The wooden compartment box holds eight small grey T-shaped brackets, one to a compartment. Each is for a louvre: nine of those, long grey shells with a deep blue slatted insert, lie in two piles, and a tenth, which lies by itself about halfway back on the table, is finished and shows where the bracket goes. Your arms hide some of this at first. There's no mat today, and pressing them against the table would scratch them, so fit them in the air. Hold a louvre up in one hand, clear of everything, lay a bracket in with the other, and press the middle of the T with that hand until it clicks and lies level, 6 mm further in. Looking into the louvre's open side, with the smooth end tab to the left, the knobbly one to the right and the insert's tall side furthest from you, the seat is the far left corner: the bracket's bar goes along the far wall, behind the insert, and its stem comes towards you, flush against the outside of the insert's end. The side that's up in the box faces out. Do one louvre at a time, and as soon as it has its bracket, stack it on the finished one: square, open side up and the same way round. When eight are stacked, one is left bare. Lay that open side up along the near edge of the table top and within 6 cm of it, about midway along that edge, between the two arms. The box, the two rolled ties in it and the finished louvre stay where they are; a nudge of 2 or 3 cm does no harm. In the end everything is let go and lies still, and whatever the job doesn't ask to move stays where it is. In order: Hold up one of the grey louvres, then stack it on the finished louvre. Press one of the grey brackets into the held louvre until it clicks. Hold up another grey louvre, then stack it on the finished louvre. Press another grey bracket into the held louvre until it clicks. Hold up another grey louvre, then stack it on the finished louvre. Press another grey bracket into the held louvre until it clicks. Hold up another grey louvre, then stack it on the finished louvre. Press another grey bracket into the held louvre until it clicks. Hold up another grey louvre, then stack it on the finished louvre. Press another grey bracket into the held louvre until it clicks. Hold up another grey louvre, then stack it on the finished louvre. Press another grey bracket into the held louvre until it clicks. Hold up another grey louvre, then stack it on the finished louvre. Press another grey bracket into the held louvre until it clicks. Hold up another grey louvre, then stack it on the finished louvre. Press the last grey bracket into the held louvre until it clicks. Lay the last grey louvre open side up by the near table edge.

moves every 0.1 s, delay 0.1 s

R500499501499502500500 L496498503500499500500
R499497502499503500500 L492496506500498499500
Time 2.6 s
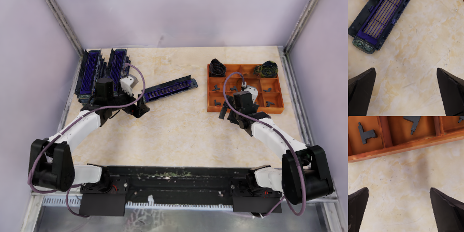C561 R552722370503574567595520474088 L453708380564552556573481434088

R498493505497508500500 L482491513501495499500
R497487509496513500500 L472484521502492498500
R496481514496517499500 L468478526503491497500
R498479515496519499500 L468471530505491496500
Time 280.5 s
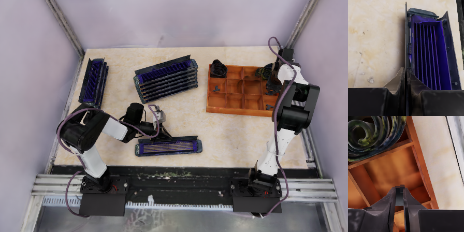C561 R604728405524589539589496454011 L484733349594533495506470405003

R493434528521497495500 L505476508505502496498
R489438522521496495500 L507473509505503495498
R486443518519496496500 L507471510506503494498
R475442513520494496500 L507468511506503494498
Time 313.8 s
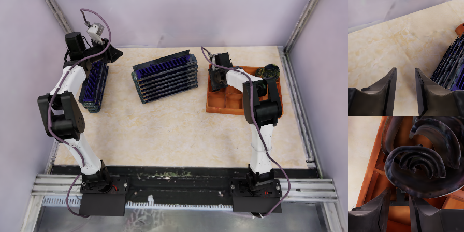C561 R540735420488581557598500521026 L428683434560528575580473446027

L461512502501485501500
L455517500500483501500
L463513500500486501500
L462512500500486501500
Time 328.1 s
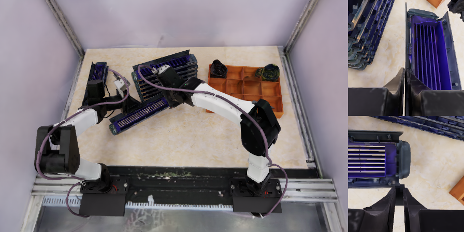C561 R486703379470578555586497552011 L453709381585533542551473418003

R486475511510504510500 L507494502502503497498
R485476511510504510500 L507493501501503497498
R486476511510503510500 L507493500501503497498
R486477512510503510500 L507493500501503497498
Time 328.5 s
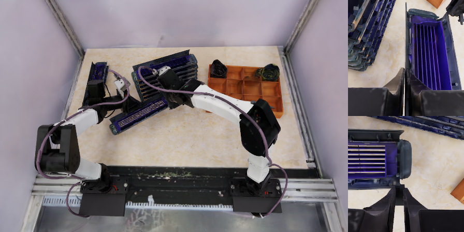C561 R486706379470578556586497551011 L453709381585533542550474418003

R486479511510503510500 L507493500501503497498
R486476511510503509500 L506492500501503497498
R486474511510503509500 L506490500502503497498
R486472511509503509500 L506489499502503496498
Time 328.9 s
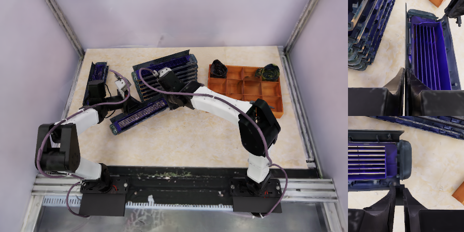C561 R486707380470577556586496550011 L453710381585533542551474418003

R486472510509503509500 L506490499502503496498
R486472509509502509500 L505490498501503497498
R486473508508502509500 L505491498501503497498
R486474507507502509500 L505492497501503497498
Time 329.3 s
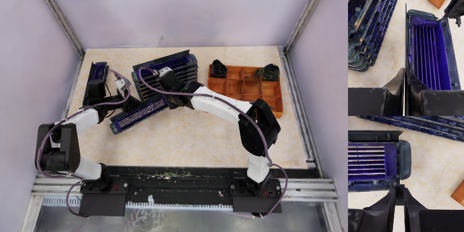C561 R486707381471576558587495549011 L453710382584532543551474418003

R486475507507501509500 L505492497501503497498
R488477507506501509500 L505494496501504498498
R494482505504500505500 L501496498
R499488503502500503500 L497499502
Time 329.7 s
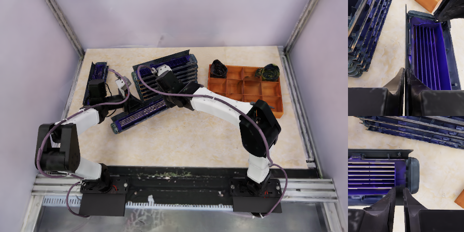C561 R482703382467571562588498548011 L456708380588529539546472416004

R501492502 L495501504501498502498
R502495501 L493502506501496503498
R502496500 L493503506501496504498
R502497500 L493504505501496504498
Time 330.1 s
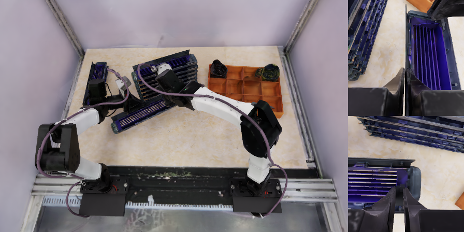C561 R482701382466569563588499548011 L456707380589527536544472415003

R503498500 L494505505500496503498
R503500500 L495507504499496503498
R503501499 L496507503499496503497
R502502498 L496506502499497502497
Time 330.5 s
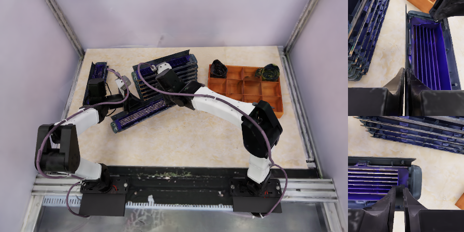C561 R481700382465569563587500548011 L456706380588528538545473415003

R502502499 L497505501
R502502499 L499503500
L499503499
L500503498
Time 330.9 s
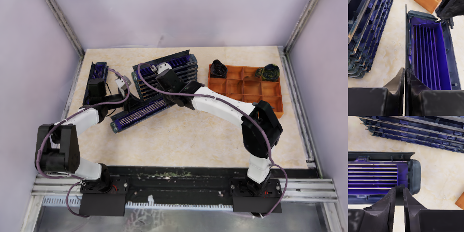C561 R482700382465570563587500549011 L455707381587529540547474416003

L500503498
L500502498
L500502498
L500502498
L500502498
L501502498
L501502498
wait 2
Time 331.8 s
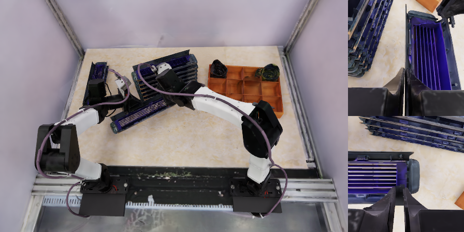C561 R482701382465570563587500549011 L455708381587530540547474416003

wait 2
R501502501500501499500
R501504502
R501507503500502498500
R502509504500502497500
R502511504500502496500
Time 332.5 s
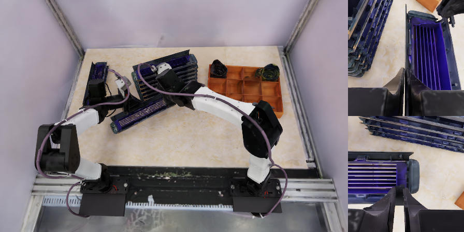C561 R482701382465570563587500549011 L455708381587530540547474416004

R502512504500502496500
R502514504499502496500
R502514504499502496500
R502514504499502496500
R502514504499502496500
R502514504499502496500
R502514504499502496500
R501513503499502496500
R501510502499502497500
R501504501
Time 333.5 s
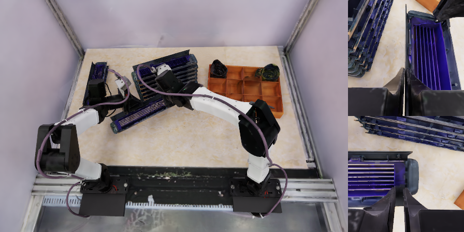C561 R482704383468571563588497548011 L455708381587530540548474416003

hold
hold
hold
hold
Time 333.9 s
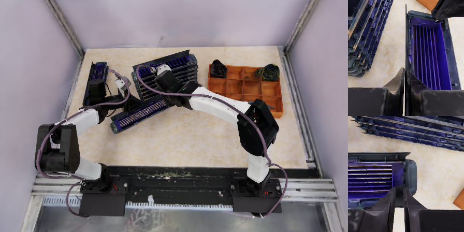C561 R483704383469571563588496547011 L455708381587530540548474416003

R499502499
R499504499
R499504499499500500514
R499504499499500500507
R499504499499500500505
R499504499
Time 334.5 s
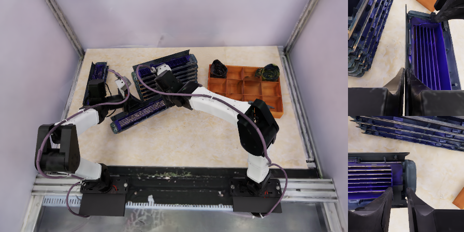C561 R483704383470571563588496547020 L455708381587530540547474416003

R499504499
R499504499
R499504499
R499500499500499501500
R499495499
R499488498502499503500
R499481498503499504500
R500480498501499504500
R500479498499499504500
R501480498494499502500
R500481497490499501500
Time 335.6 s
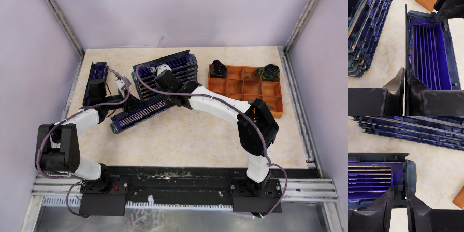C561 R483703383470572562588496547019 L455708381587529539547473416003

R501487497484499498500 L499499502
R504499493478498495500 L499500502
R507506489475497493500 L499500502
R510508485475497493500
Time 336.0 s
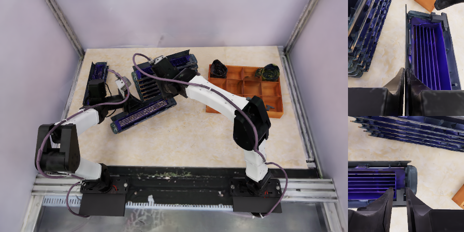C561 R481698385470579554588501547019 L455708380587529539546473416003

R510505482477497493500
R509502482480497494500
R508503483484498495500
R509505485486498496500
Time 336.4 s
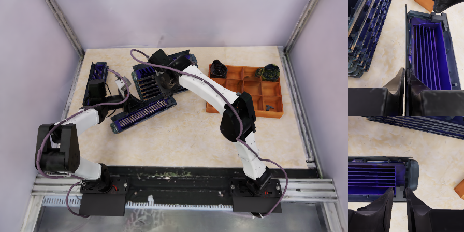C561 R481700385475589538588504548019 L455708380587529539546473416003

R509506487490499497482
R506505491493499498482
R504503493495499499490
R502500495497499500500
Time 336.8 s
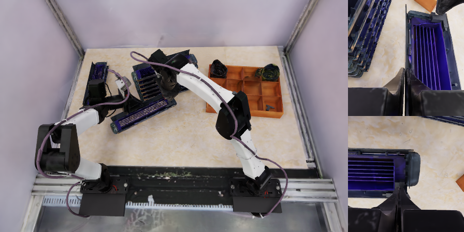C561 R483703382479593530588505548000 L455708380587529539546473416003

R501498497
R501496498
R501495498
R501495498
R501495498
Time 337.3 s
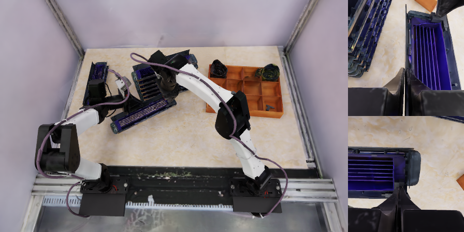C561 R483704382480594528588504548000 L455708381587529539547473416003

R501495498
R501495499
R501495499
R500495499
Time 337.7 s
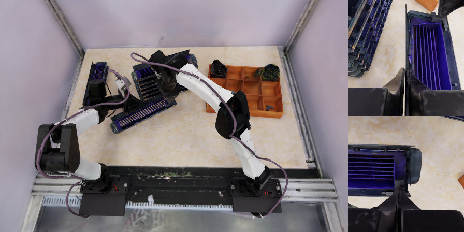C561 R483704381479594527587506548000 L455708381587530539547474416003

R500495500
R500495500
R500495500
R501497499500500500500
R502500497499500500500
R501504497498500499500
R501508497497499498500
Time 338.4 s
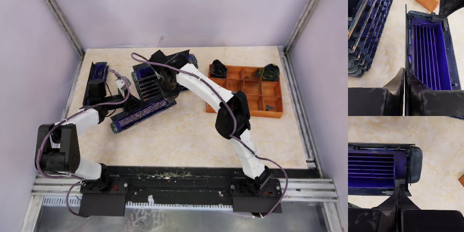C561 R483704381479594526587506548000 L455708381587529540547474416003

R501509497497499498500
R501512497496500498500
R500515498496500497500
R500518498496500497500
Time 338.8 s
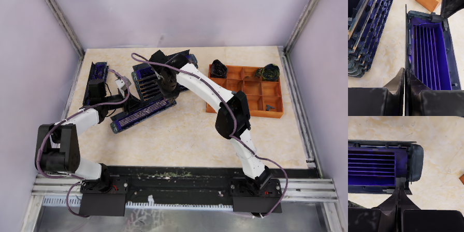C561 R483704380479595525587507548000 L455708381587529540547474416003

R500518499496500497500
R500520499496500497500
R500523498495499496500
R500522499495500496500
